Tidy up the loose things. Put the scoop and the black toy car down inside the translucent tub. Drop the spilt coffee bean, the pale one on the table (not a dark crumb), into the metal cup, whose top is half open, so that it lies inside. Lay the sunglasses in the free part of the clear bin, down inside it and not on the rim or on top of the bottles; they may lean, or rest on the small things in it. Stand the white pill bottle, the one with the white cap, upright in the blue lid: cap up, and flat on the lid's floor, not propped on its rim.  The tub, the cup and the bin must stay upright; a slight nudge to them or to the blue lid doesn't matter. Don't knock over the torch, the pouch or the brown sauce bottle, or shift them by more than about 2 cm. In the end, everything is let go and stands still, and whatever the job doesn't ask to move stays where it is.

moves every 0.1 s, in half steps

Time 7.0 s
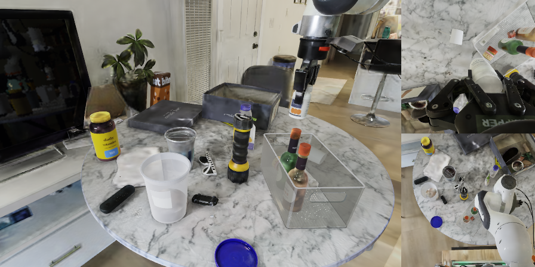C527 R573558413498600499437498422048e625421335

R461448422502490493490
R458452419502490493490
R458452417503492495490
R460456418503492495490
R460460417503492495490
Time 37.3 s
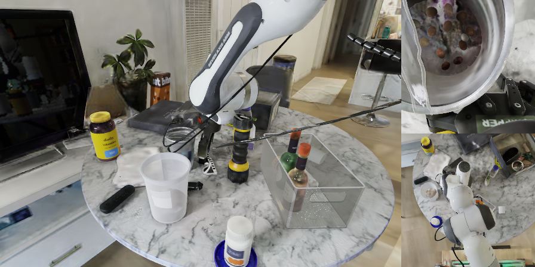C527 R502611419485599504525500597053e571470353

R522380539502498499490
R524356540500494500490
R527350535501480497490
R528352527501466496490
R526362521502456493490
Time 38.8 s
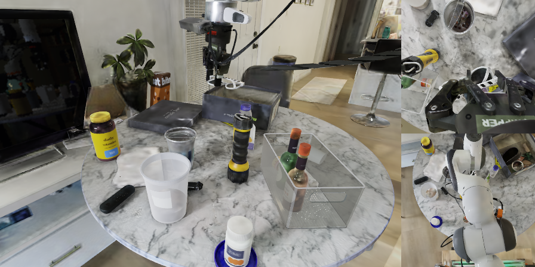C527 R510548433493600502455495589053e591441349

R559436463501440497490
R571456449499440498490
R578468438499438498490
R581480433499438496490
R580486431499438498490
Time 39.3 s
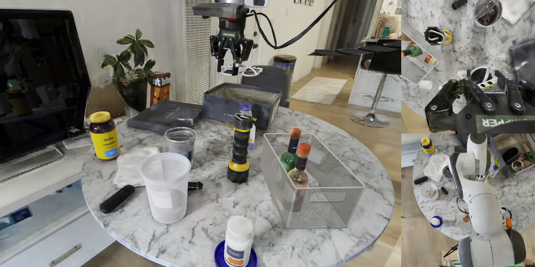C527 R521541427496600499426498568053e600433345

R578492432499440498490
R577496432502440499490
R575500435502440499490
R574502437503440501490
R573504440503438501490
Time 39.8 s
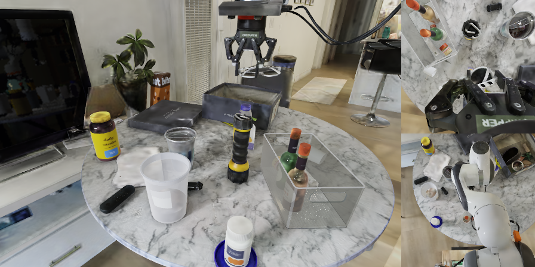C527 R534541416500600496408502538053e610426340

R573506442503438503490
R573506442503438503490
R573506442503438503490
R573504442501438504490
R572502444501438504490
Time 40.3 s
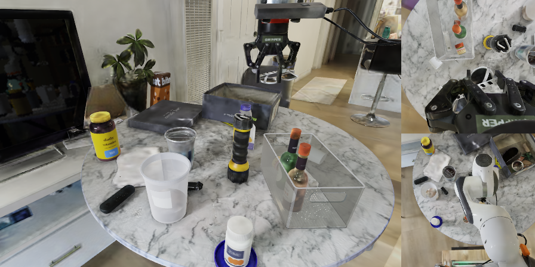C527 R547543406503600494400504503053e620422334

R573500448501440504490
R572498451503440503490
R574498450503440503490
R576500449504438505490
R576506449502438506490
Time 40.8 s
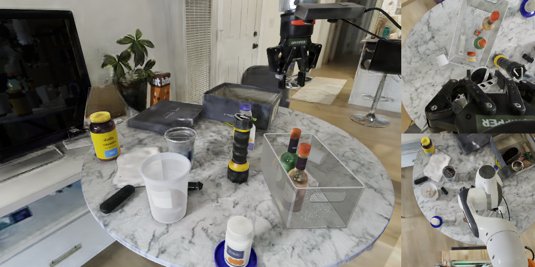C527 R560544397507599492405504468053e629419329

R576514449502438506490
R570528451502440506490
R565542453500440506490
R552558455500440506490
R543570458500440506490
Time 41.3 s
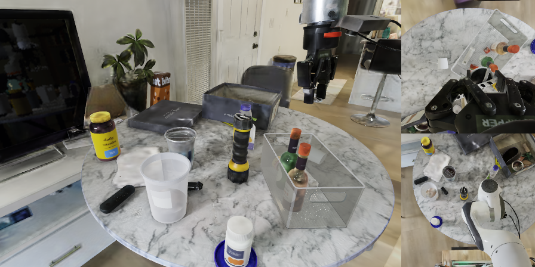C527 R572551387509599491423501437053e636418325

R532576462499442504490
R524578465499444504490
R514578472499448504490
R508574478501454504490
R503566484501462504490
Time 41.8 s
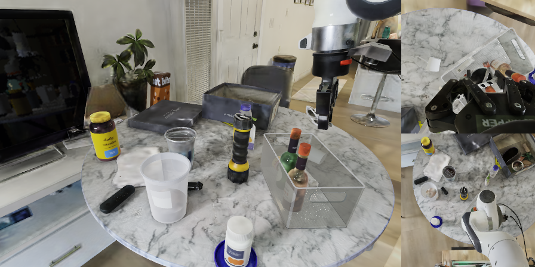C527 R577563380511599491445498417053e634418327

R499548492501472504490
R497540497501478504490
R496534499501480504490
R493530498502482506490
R493530498502484506490
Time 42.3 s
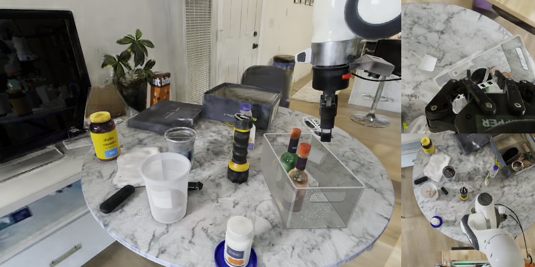C527 R578570378513599491455498411053e629419329

R492528496502486506490
R494526496502488506490
R492526496502488506490
R492524496502488506490
R491518499502492506490
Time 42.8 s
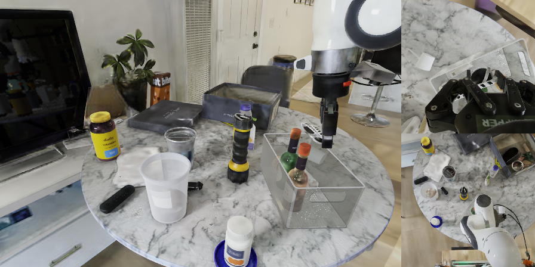C527 R579573377514599491460497408053e626420331

R490514501502494506490
R490508501502496506490
R490506501502496506490
R488506502503496508490
R488506502503496508490
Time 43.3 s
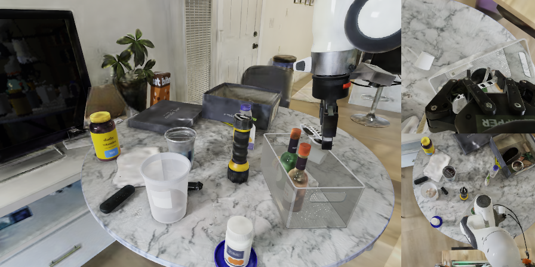C527 R578574377513599492462497408053e625420331

R492506501502498506490
R496504499
hold
hold
hold
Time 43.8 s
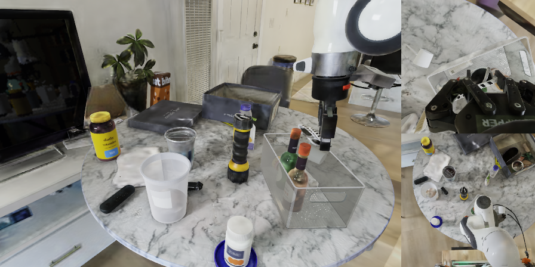C527 R577574377511599493462497407053e624420331

hold
R503528491497488499490
R504556480496478499490
R506580473496470499490
R507596470495472497490
R506598468497476497490
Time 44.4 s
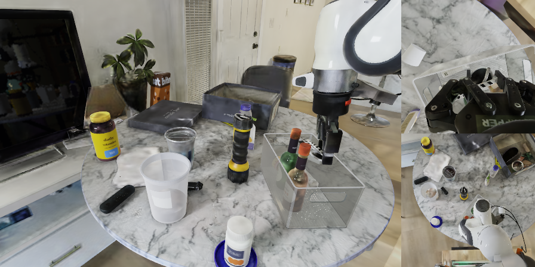C527 R578584373511599492475495403053e616423335

R503592472497480497490
R501576477497484497490
R498562482497490499490
R494550489
R492542494
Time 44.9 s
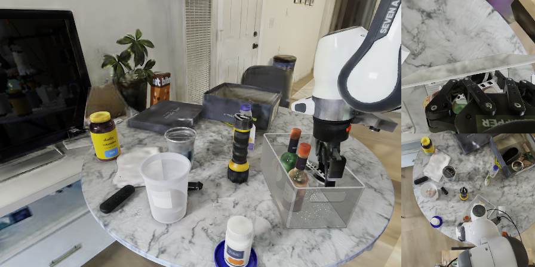C527 R580596368513599492482495402053e603429340

R491536499
R491530499
R491528499
R489522499
R489520499
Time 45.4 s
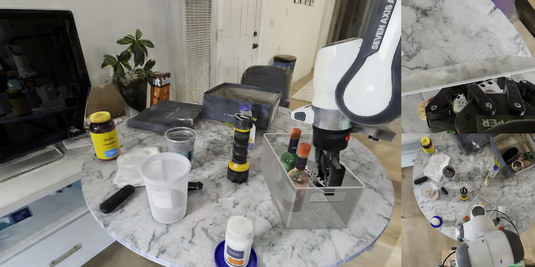C527 R580601368513599493483495402053e599432343

R487522500
R487520500
R487516500
R489512499
R488508502
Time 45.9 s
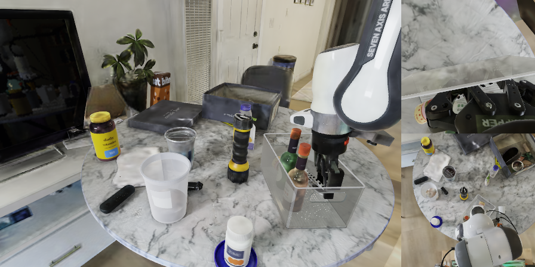C527 R580603367514599493483495402053e597434344

R488504502
R488504502
R487504500
R492504501
R496502499
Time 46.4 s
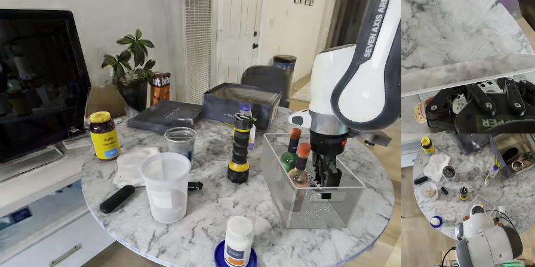C527 R579604368513599492483494402053e597435345

hold
hold
hold
hold
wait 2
R501498497499500498514
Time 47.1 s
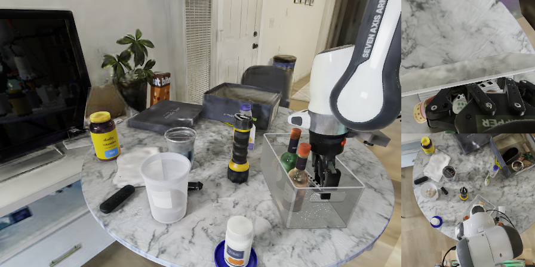C527 R579604368513599492483494402053e597435346

R501498497499500498511
R500498500499500498511
R500498500500500500505
hold
hold
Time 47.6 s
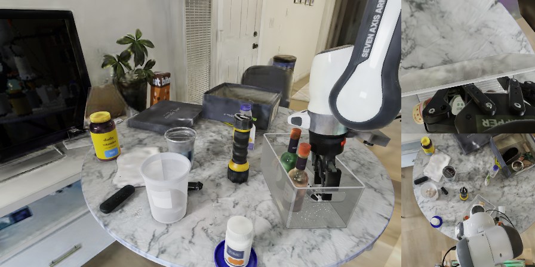C527 R579604367513599491483493402064e597434345

hold
R496456506501508502500
R491414509501516504500
R485374520500530506500
R480346522501542510500
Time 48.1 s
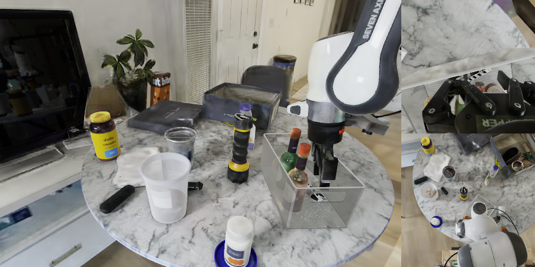C527 R577596371511599490475493403064e604430341

R485348518500544513500
R494362515500544513500
R504380511499544511500
R509392514499546509500
R511400522499548509462
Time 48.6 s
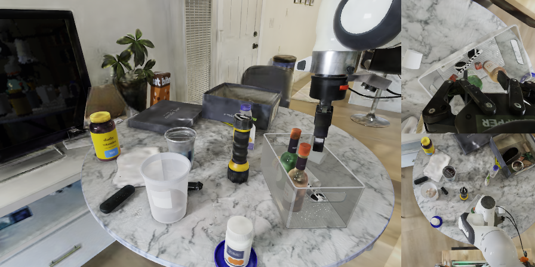C527 R573573375501599486451488414063e625420330

R513404527498548507462
R517406532496550508465
R517408539494552508475
R518410547492554509485
R518412553491556509494
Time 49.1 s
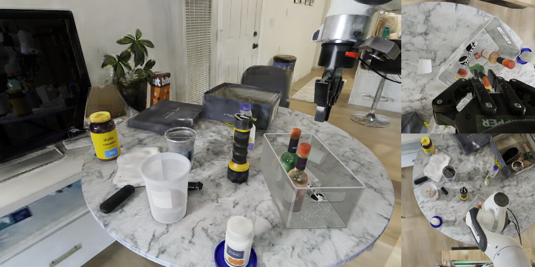C527 R574557381490598483429482433026e639418323

R523424562490558508500
R529434568487558506500
R537456572485558507500
R544472576483558506500
R551494576482558504500
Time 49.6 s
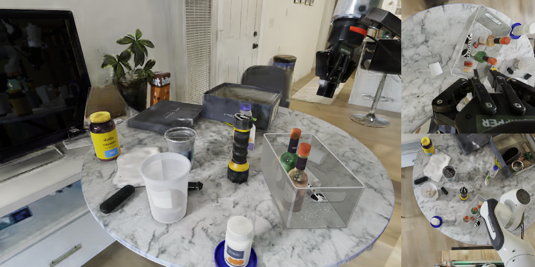C527 R579546393477595481412471461026e644418321

R556510578480558503500
R558528578479556501500
R559540577477556499500
R559550575475554500500
R559554571474554498500
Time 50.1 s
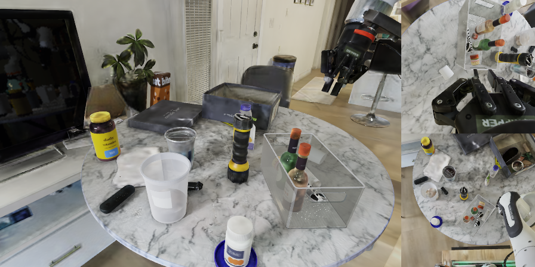C527 R588549404465591478407464496026e640418328

R561560570472552499500
R563564570472552497500
R565566569470550497500
R565570569470550497500
R567574568467548496500
